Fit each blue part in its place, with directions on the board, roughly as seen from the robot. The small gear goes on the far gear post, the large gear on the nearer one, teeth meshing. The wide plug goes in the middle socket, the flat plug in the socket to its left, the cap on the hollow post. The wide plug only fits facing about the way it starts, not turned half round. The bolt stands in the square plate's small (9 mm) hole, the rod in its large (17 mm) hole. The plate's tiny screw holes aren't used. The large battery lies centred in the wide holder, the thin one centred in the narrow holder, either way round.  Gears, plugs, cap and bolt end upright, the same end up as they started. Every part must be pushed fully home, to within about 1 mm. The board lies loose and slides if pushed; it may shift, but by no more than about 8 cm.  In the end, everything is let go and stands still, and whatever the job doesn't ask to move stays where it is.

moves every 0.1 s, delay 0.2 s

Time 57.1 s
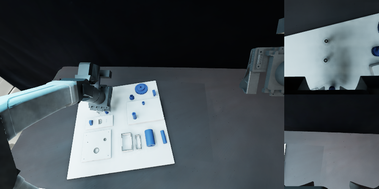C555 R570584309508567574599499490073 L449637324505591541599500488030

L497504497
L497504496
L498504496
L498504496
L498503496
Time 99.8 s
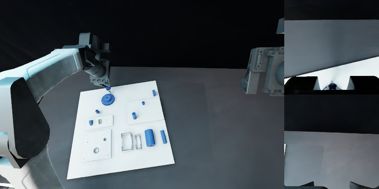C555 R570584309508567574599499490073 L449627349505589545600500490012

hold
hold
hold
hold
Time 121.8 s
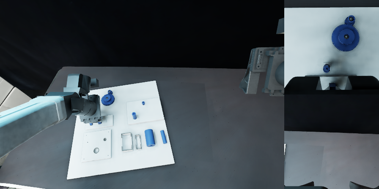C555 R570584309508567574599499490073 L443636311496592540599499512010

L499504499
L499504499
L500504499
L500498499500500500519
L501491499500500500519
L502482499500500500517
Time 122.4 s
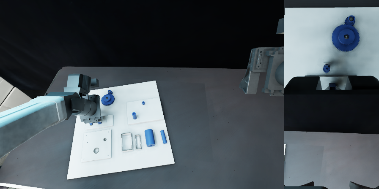C555 R570584309508567574599499490073 L443636311496592540599499512010

L503472499
L505461500
L507450504
L509444505
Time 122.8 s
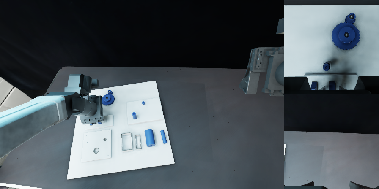C555 R570584309508567574599499490073 L443635310496593538599500512028

L510443502
L514449500501504500500
L519455498499507500500
L527463500499513500500
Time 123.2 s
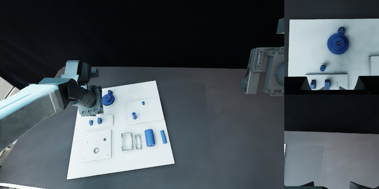C555 R570584309508567574599499490073 L447623315496591541599499511028

L532469502499517500500
L536479504498521500500
L538487505497523500500
L539491505497524501500
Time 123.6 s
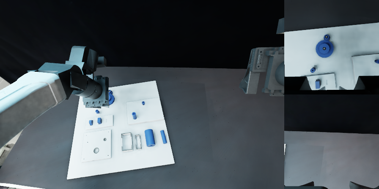C555 R570584309508567574599499490073 L457615318501590543600500498028

L541490505497526500500
L543488507498527499500
L543487508498527498500
L540493507498524498500
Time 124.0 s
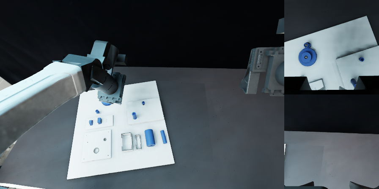C555 R570584309508567574599499490073 L469616321507591540597503476028

L538500505498521498500
L532508503498515498500
L528510504499510497500
L525507508501507496500
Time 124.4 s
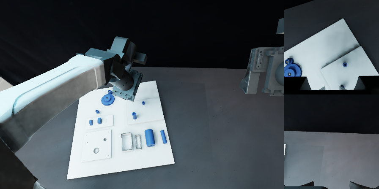C555 R570584309508567574599499490073 L480620324513592536591503459028

L521501509502505495500
L518500509502504495500
L515499508502503495500
L514499508501503495500
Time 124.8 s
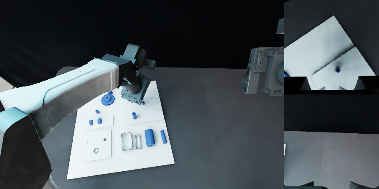C555 R570584309508567574599499490073 L484625325514593535589503455028

L513499506501503496500
L512500504500502496500
L512499504500502496500
L512499504500502496500
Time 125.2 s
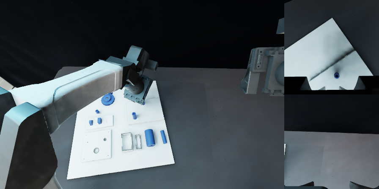C555 R570584309508567574599499490073 L486628326515592536589503455028

L511498503500502496500
L510496502500502496500
L508493501500502496500
L507493501500502497500
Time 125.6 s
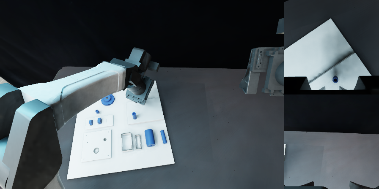C555 R570584309508567574599499490073 L487630327515592536589503455028

L507493500499502497500
L507493499499502497500
L506493499499502497500
L505493500500502497500
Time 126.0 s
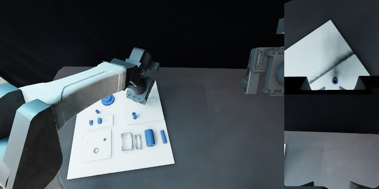C555 R570584309508567574599499490073 L487630327516592536589502455028

L504494500
L502495500
L501496500
L499496500
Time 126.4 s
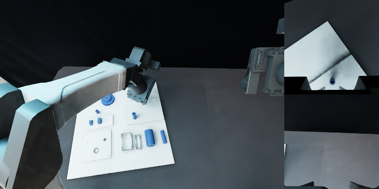C555 R570584309508567574599499490073 L489629328519591536589500454028

L498498499
L498498498
L499498499
L499498499
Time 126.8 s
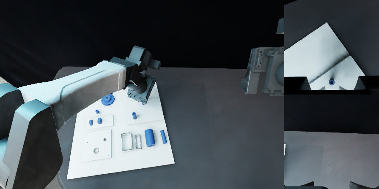C555 R570584309508567574599499490073 L489629328519591536589500453028

L499498500
L499498501
L499498501
L499498500
L499498500
L499498501
L499502503
L499506505
L500510506
L501512507
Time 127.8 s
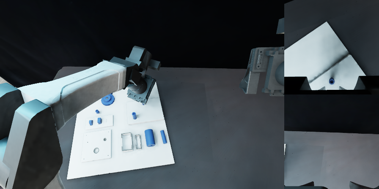C555 R570584309508567574599499490073 L489629327519592535588500453028

L502514508
L502517509
L502520509
L502523509
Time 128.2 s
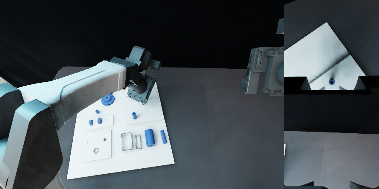C555 R570584309508567574599499490073 L489628328519591536588500453028

L502522508
L501520506
L500517506
L500515505
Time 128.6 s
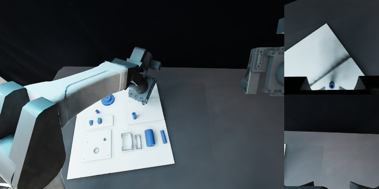C555 R570584309508567574599499490073 L490631329519591536588500453028

L500515505
L500516505
L499514503
L499509502
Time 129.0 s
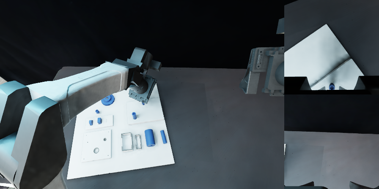C555 R570584309508567574599499490073 L490632330520591536588500453028

L499503501
hold
L499502499
L499502498
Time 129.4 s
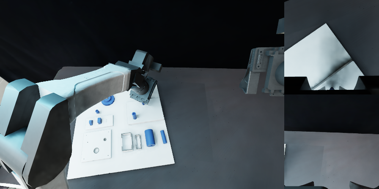C555 R570584309508567574599499490073 L491634330520591537588500453028

L499502498
L499502497
L498502497
L499502498
L499502498
L499501498
L499501498
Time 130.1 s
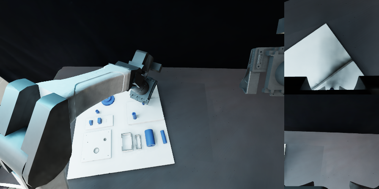C555 R570584309508567574599499490073 L490634330520591536588500453028

L499501499499499500472
L500500499499499500472
L500499500499499500486
L500499500499499500490
L500499500499499500490
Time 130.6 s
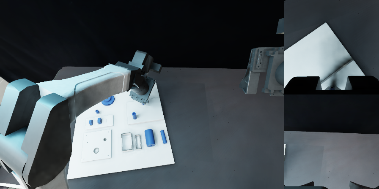C555 R570584309508567574599499490073 L490634330519591536588500453010

L500499500499500500490
L501495501501500500490
L503490502502500499490
L503485503504500498490
L502479504505500497490
L502471504505500497490
L502463503505500497490
L500452501505500497490
L498442500505500497490
L495435497505500497490
L493433494505500497490
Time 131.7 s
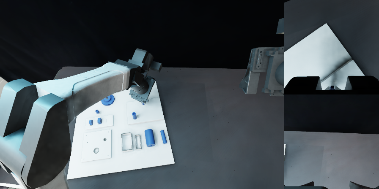C555 R570584309508567574599499490073 L490630330519591536588500453010

L486439488504498498490
L480446482503497498490
L475457477502495499490
L472466475502493499490
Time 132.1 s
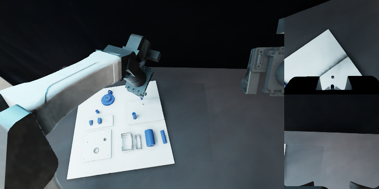C555 R570584309508567574599499490073 L488617328520591538589500454010

L470478472501491500490
L468487469499490500490
L467491471499490501490
L467490472500490501490
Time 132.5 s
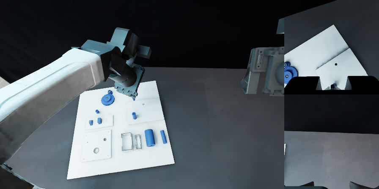C555 R570584309508567574599499490073 L480610320518591538591499459010

L468488473502489500490
L468488473502489500490
L467490473502488501490
L466494473502487502490
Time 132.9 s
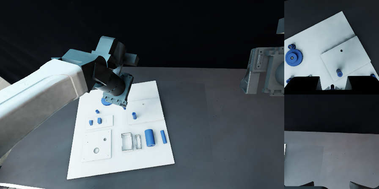C555 R570584309508567574599499490073 L472610312515592536594498467010

L467502473502489502490
L469507475502492502490
L472512479503495502490
L476515485505497501490
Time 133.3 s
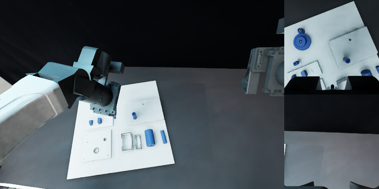C555 R570584309508567574599499490073 L463612302511593535597497476010

L480517491507498501490
L483516496508500500490
L489508503509501500490
L491505506510501500490
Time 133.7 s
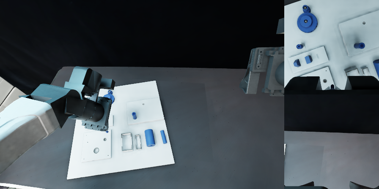C555 R570584309508567574599499490073 L456621294508595531598498480010

L493504506511501499490
L493505504510501499490
L493503504509501499490
L496501507508502499490
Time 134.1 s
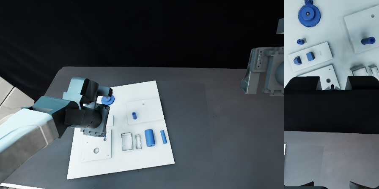C555 R570584309508567574599499490073 L453626292507594533598499481010

L498500509508502499490
L499500508508502499490
L499501506507502499490
L499502506507501499490
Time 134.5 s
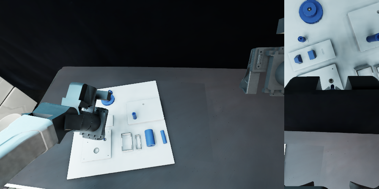C555 R570584309508567574599499490073 L452628292507594534598500480010

L500502506507501499490
L500499507507501499490
L500497507507501499490
L500495508507501499490
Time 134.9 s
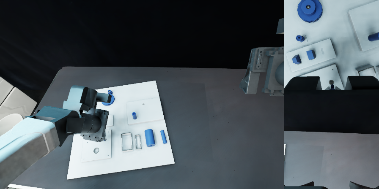C555 R570584309508567574599499490073 L451630292507594534598500480010

L500495507506501499490
L500495506506501499490
L500495506506501499490
L500495505505501499490
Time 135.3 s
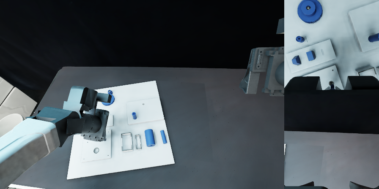C555 R570584309508567574599499490073 L451630292507593535598500480010

L500495504504501499490
L500497503
hold
hold
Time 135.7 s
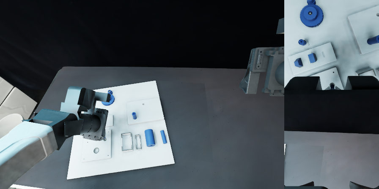C555 R570584309508567574599499490073 L451629294508591540598500479010

L501501498
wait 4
L500502498498500500490
L500504497
L500506496496500501490
L499508496496500501490
L499510496495500502490
L499512495494500502490
L499513494493500502490
L498513494493500502490
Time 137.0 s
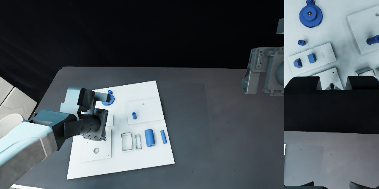C555 R570584309508567574599499490073 L451630293508592538598500479010

L498512494493500502490
L498512494493500502490
L499511495494500502490
L499509495495500501490
